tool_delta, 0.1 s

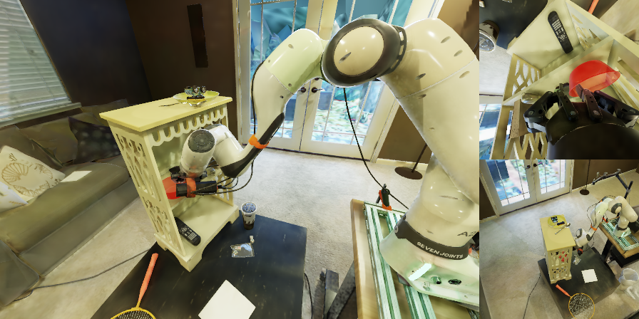R -242 463 597, -38 78 50, -91 -21 -37, 34. Camera 902, -2 52 86, 100 4 0

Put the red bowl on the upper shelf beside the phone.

R496500482500500500502
